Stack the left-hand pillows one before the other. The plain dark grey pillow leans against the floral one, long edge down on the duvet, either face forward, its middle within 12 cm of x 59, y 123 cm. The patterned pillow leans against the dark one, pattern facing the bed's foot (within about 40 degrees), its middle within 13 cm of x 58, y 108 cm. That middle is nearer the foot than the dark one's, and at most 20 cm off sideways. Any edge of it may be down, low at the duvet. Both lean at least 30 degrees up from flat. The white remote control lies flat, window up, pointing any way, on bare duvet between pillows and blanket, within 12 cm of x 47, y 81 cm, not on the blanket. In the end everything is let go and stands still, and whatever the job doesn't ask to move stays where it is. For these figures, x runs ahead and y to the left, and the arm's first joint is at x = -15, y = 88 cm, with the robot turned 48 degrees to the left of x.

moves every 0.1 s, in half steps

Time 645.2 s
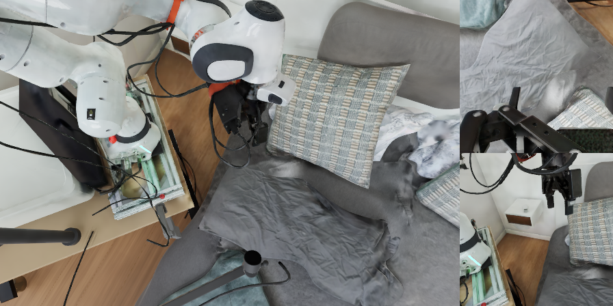C572 R514670319499596473465525590088e402564335

R502520522499498492500
R506542542499498486500
R503564562498496478500
R506566564498496476500
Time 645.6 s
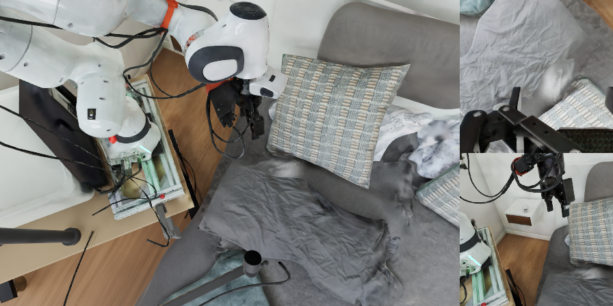C572 R515679329510596473466529590088e403564337

R508570570498494474500
R506574574498494474500
R511580577498496472500
R511580577498496472500
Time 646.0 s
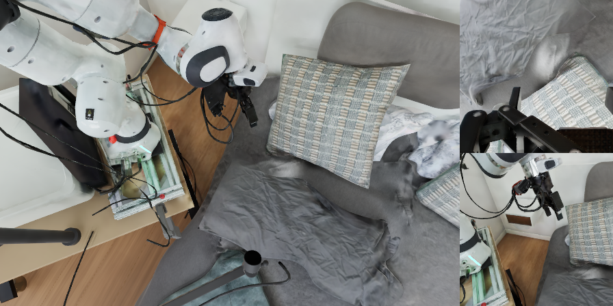C572 R516694345529591472469537588088e410563342

R513582579497494470500
R513582579497494470500
R515584583497494468500e634510516
R515596603499494464500e655522505
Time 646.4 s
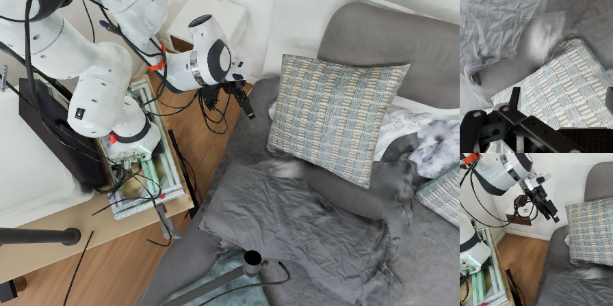C572 R517707356543585470473544586088e427563348

R516608615501492460500e675536507
R521614625502490456500e688556516
R524616634504488451500e697578529
R524612636506490453500e692600544
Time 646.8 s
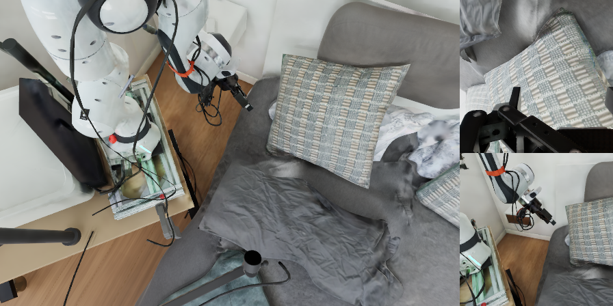C572 R519725375563572472479551584088e454572351

R519602621505492459500e664614558
R514584587499494470500
R516564567498496476500
R512564567500496476500
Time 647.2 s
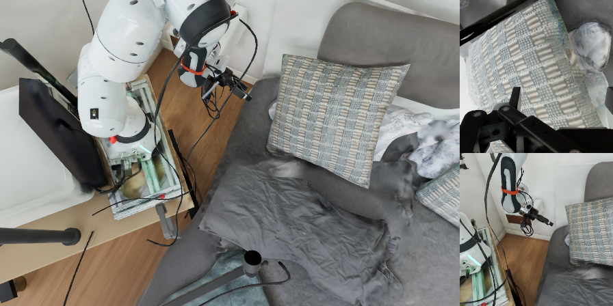C572 R522742394579557475487554583088e479594364

R507562562498496478500
R507556554498496480500
R509526529499498490500
R505506510
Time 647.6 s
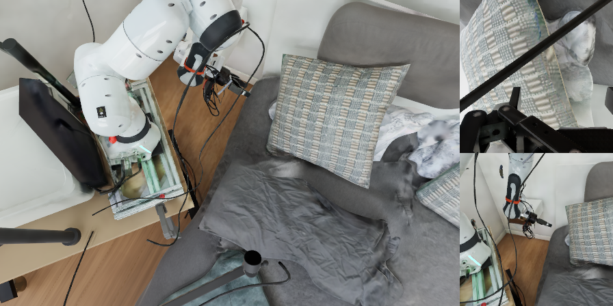C572 R523751403585547476491556582088e484609375

R502494496
R500498496
hold
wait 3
R512510501495504492500
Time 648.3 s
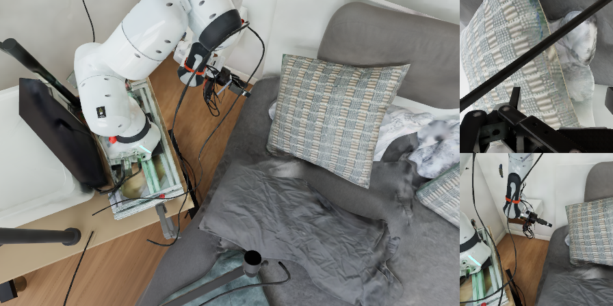C572 R523751402585547476492557582088e484610375

R522522502489508485500
R533538505482512475490
R537544509479514472490
R543544508477516470486
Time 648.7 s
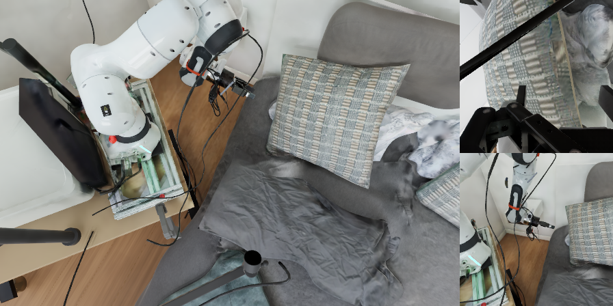C572 R530757402589528464509566574077e485627384

R547546506475518470494
R549542504477516470488
R547540504479514472493
R546528498484512479491
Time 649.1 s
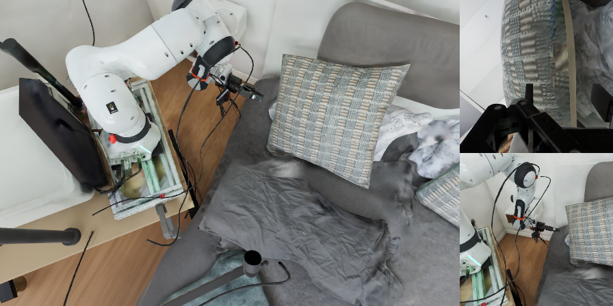C572 R539766402588503453530573561064e481650393

R549520492487510485500
R549510484493506493494
R546504480498502496500
R539500483500500500495e500496502
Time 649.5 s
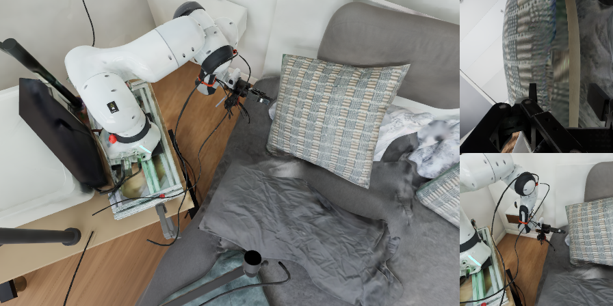C572 R548768399586496449537574557057e480659393

R537498483e498494502
R527496490
R517496492
R510500495
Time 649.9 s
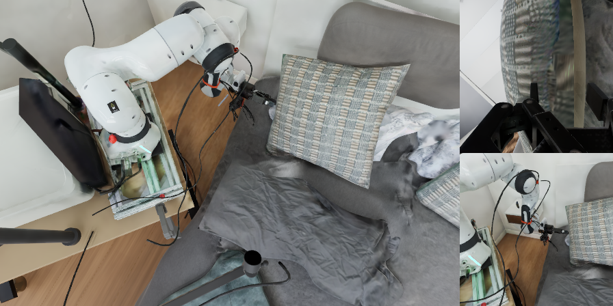C572 R553768396586496449537574557055e480658393

R506500499
R502498502500500500460
R500498502500500500460
R500498502500500500460
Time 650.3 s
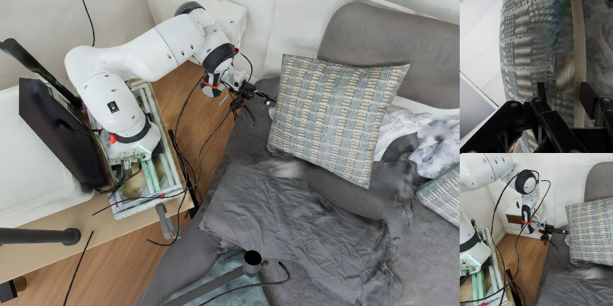C572 R553768396586496449537574557042e480658392

R500498502500500500460
R502498500500500500468
R502498498500500500475
R502498498500500500475
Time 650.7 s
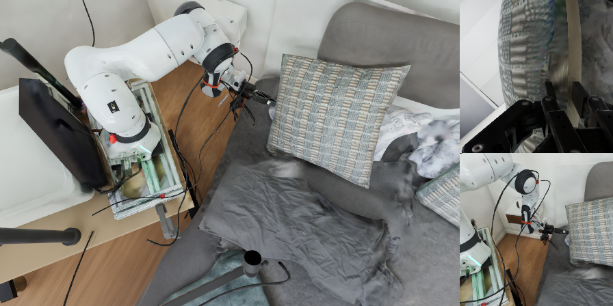C572 R553768396586496449537574557025e480657392

R502498498500500500475
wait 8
R500490500500502500490
R500478500500504500490
R500464498500508502490
R498460496500508504490
